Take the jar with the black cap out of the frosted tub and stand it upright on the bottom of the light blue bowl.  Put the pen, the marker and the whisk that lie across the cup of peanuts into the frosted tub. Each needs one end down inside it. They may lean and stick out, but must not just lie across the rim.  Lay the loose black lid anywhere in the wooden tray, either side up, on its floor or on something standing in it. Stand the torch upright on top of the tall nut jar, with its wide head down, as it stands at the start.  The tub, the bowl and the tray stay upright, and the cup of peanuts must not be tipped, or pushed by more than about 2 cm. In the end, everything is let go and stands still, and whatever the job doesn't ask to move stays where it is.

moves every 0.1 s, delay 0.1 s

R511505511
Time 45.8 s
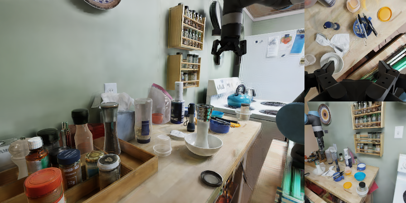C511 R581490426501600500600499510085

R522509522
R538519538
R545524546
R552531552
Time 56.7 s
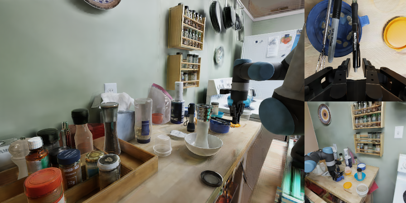C511 R607560441500600500577500563011

R500501499500500500490
R500501499499500500490
R500501499499500500490
hold
hold
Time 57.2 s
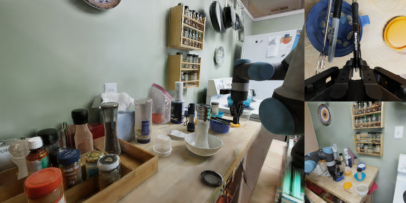C511 R607561441500600500577500563011

hold
R500488500
R500475500499501500490
R510463511490508498490
R519460522481515496490
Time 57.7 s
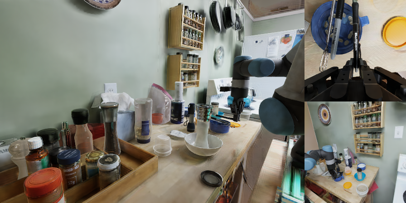C511 R607555441501600497578501562011

R532459537474520494490
R536461542472522493490
R541464547471522493490
R542465549472522493490
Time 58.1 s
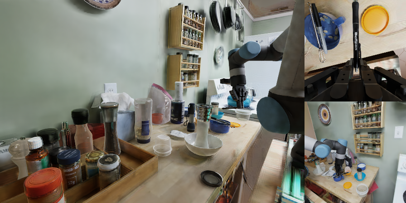C511 R620540455503592460593512535011

R544467550472522494490
R544468550472523493490
R543471549472522493490
R541473548472522493490
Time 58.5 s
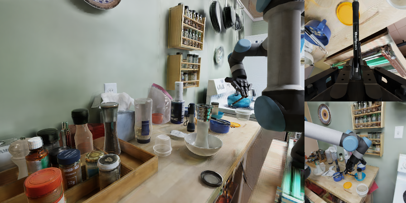C511 R633529470496575434599512507011

R534482541475519494490
R529488535478517495490
R518500522485511496490
R511506513490508497490
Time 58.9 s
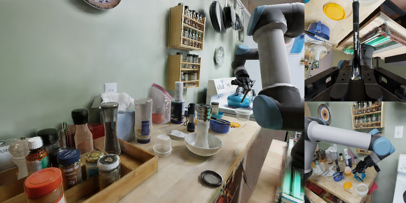C511 R645523484483552416598503482011

R504506505496504499490
R502502503
hold
hold
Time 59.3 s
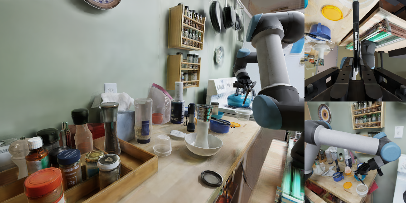C511 R647524487479547414597501476011

hold
R500510500
R500520499
R500529498
R500531498
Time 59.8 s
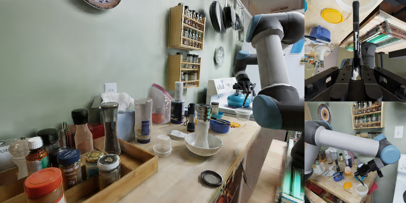C511 R647530486479547414597501476011

R500532499
R500532499
R500525499
R500520499
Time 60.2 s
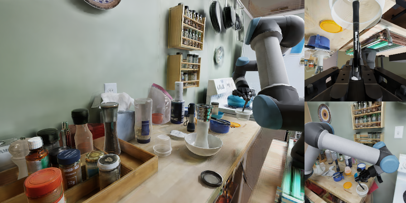C511 R647540486479547414597501476011

R500511499
R500508499
R500503499499500500520
R500502499500500500520
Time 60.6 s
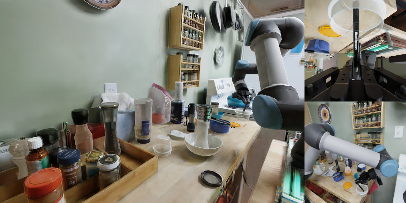C511 R647544486479547414597501476011

R500501499500500500520
R500500499500500500508
hold
hold
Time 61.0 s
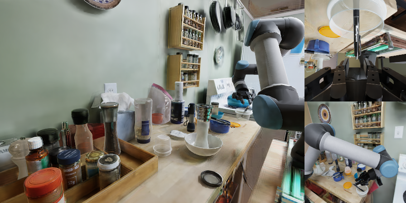C511 R647544486479547414597500476030

hold
hold
R501489506502499500500
R501478511504498500500
R485476492515492501500
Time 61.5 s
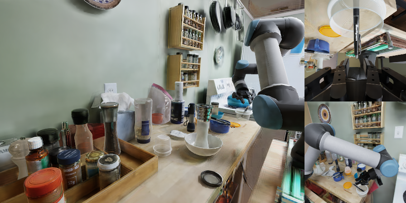C511 R647542487479548415597501477030

R468483469524486502500
R452492447530483503500
R450496444530483503500
R448500440528485503500
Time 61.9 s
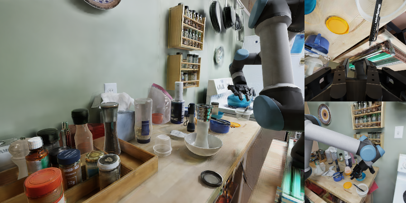C511 R636538476490570429600508494030

R448501440527485502500
R448504440526486502500
R448505439526485502500
R449507440526485503500
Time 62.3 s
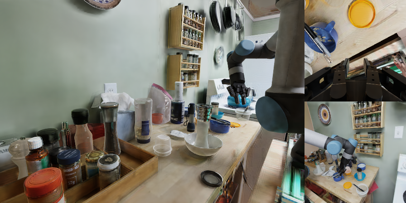C511 R617539454499590456598509515030

R448508440526485503500
R454511447524486503500
R459513453522487502500
R474515469516491502500
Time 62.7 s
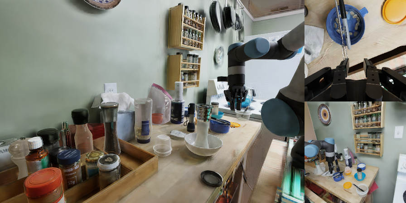C511 R598543431501599489593503537030

R483515480512494501500
R494510493506497501500
R496504496503498500500
hold
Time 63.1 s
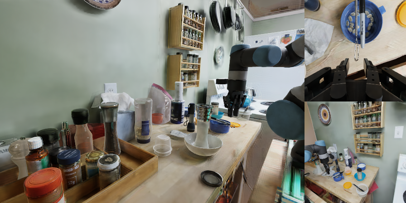C511 R594547427500600500591500542030

hold
hold
hold
R500510500
R500519500500501500500
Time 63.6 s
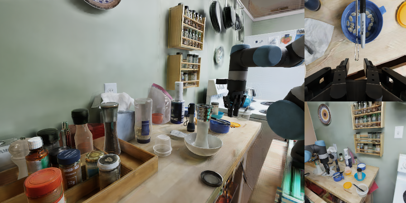C511 R594547427500600500591500542030

R501528500
R501528500
R501525499
R500519499
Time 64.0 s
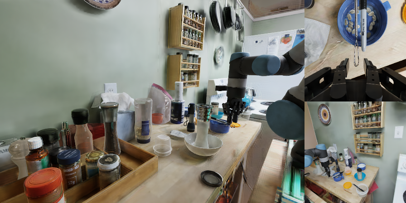C511 R594557427500600500591500541030

R500512499
R500508500
R500504500499500500470
R500502499499500500470
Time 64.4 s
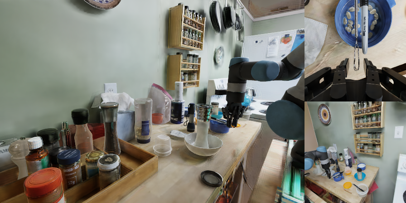C511 R594560427500600500591500541028

R500500499500500500473
R500500500500500500488
R500500500500500500489
R500500500500500500489
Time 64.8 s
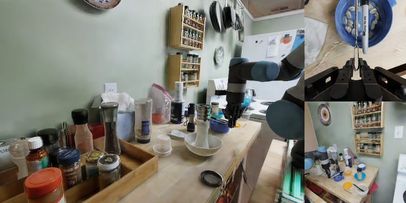C511 R594560426500600500591500541011

hold
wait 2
R501486500499501500490
R501471500498501500490
R511452514489506499490
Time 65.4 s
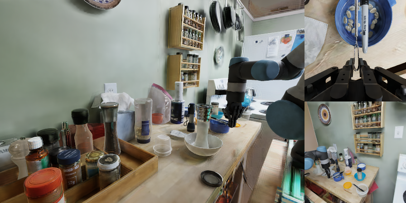C511 R594556426500600498591500541011

R521445527480510498490
R534444544472514498490
R539451549471514498490
R544458556470515498490
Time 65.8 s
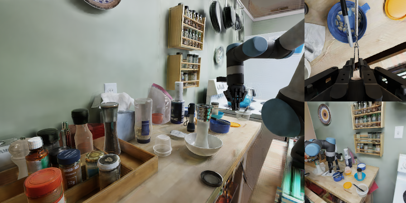C511 R602539436501596473596507528011

R545462557471514497490
R547466558470514497490
R547467559471514497490
R548470560470515497490
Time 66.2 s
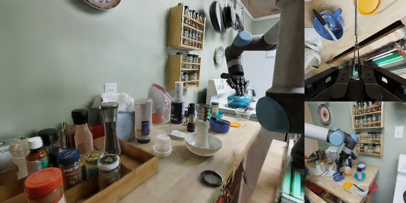C511 R621523459495576436599510504011

R548471560469515497490
R544478555470515497490
R539484550473514497490
R526496534480510498490
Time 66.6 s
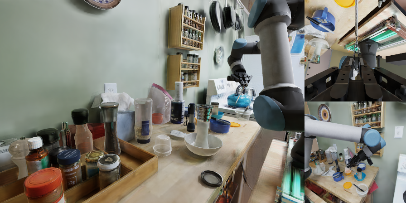C511 R635515477484551416599505485011

R517504522486507499490
R507507508493503500490
R503504504497502499490
hold
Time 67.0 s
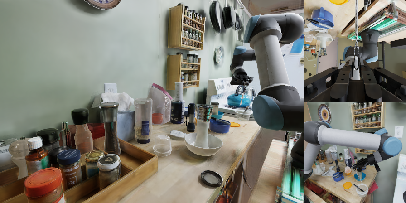C511 R641515485478537410597500476011

hold
hold
hold
R501510501
R502520501
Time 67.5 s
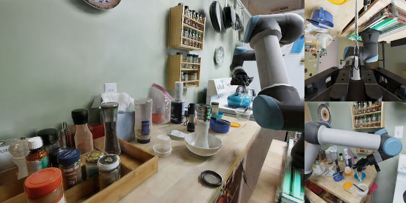C511 R641516485478537410597500476011

R503530501
R502532501
R502533501
R501532500
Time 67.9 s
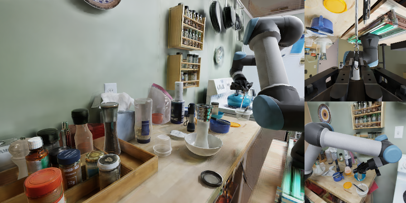C511 R642525485478537410597500476011

R501526499
R500520499
R500512499
R500508499
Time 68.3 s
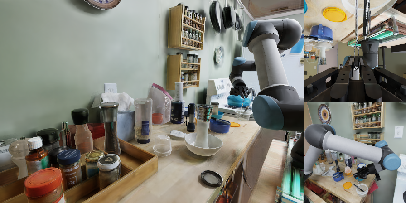C511 R642535485478537410597500476011

R500504499500500501519
R500502500500500501519
R500501500500500500519
R501501500500500500508
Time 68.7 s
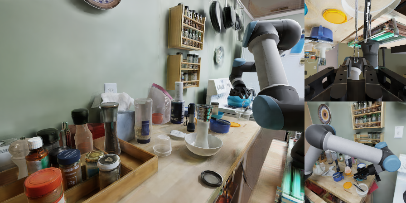C511 R642535485478537410597500476026

hold
hold
hold
hold
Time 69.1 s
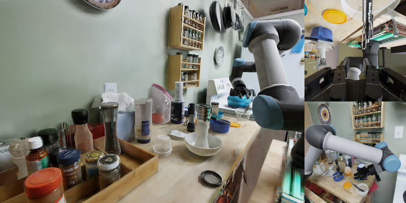C511 R642535485478537410597500476030

R501490506501499500500
R502480512502498500500
R490481501513493501500
R477489486523488502500
R460499466531484504500
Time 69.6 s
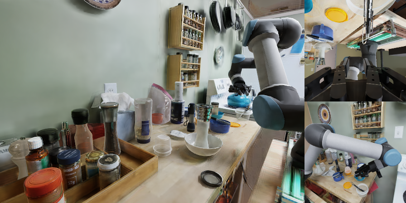C511 R640531486482545413598503481030

R453503459533483504500
R448508452533483504500
R448509451532484503500
R448511451531484503500
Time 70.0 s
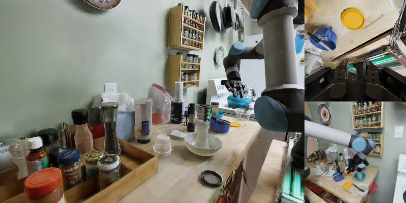C511 R624533471495576435599511505030

R448512450531484503500
R448514452531484504500
R449515452531484504500
R455517459528486503500
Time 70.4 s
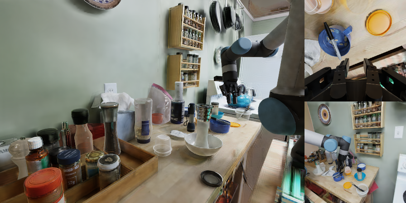C511 R603539451501596473595508531030

R462518464525488503500
R476517479517492502500
R486515486512494502500
R495508496505497500500
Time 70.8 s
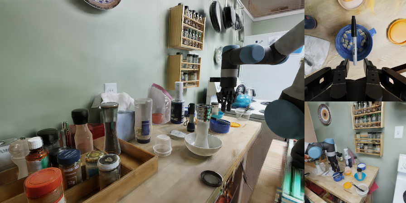C511 R593545442500600496590501543030

R497503498503498500500
R499498501
hold
hold
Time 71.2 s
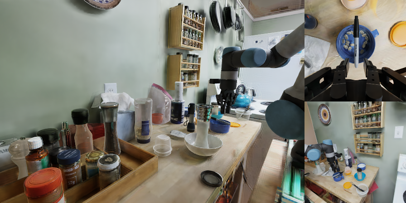C511 R592547441500600500590500544030

hold
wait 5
R500510500
R500520500
R500528499
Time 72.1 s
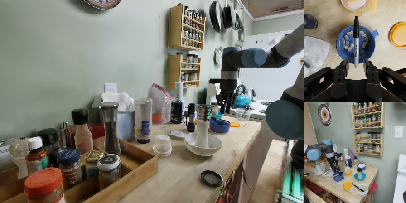C511 R592548441500600500589500545030

R500529499
R500526498
R501521498
R501513498
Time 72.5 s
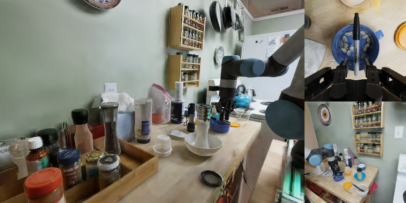C511 R592557441500600501589500545030

R501509498
R500505499499501500470
R501503498499501500470
R501502499499501500473
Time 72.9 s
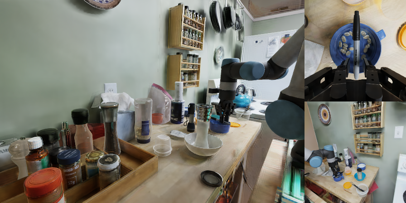C511 R592560441500600500590500544012

R501502499499500500488
R500502499499500500489
R500502499500500500489
R500502499
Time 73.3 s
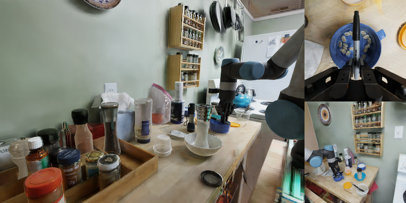C511 R592560441500600500590500545011

R501502498
R501502498
R501502498
R500501498
R500501498
R501501498
R501502499
R501502499
R500501499
R500501498
R500501498
R501487499498501500490
R501474499497502500490
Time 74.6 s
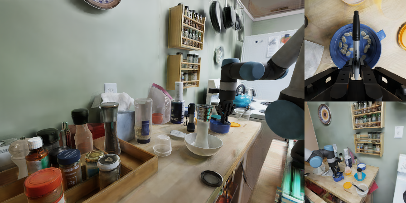C511 R592560441500600500590500544011

R514461514486508499490
R527459529477513497490
R542462547471517497490
R546469552472517497490
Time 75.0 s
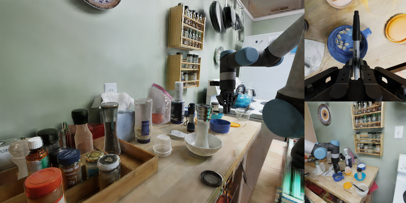C511 R598547447501598480594506534011

R552474555472517497490
R554474553472516497490
R559475549473516497490
R561475546475516497490
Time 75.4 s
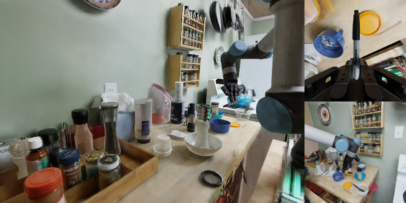C511 R619536468496582443599510508011

R564476541475515497490
R566476538476514497490
R562483533477513497490
R556490529478513497490
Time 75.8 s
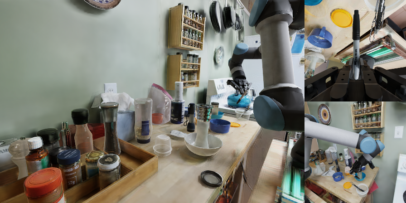C511 R639528480487564424599507489011

R537503519483510498490
R523510511488508499490
R508510504495503499490
R504505503
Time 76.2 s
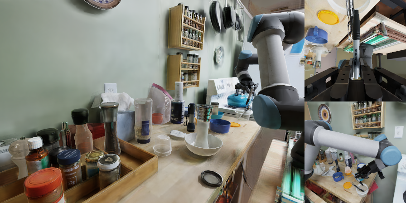C511 R652529487478547414597501476011

hold
hold
hold
R500510501
R500520501
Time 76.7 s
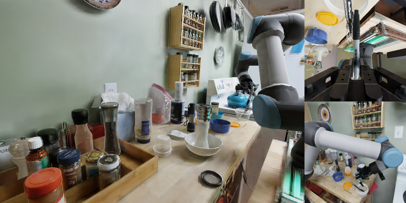C511 R652529487479547414597500476011

R499530500
R499533500
R499533500
R499532500
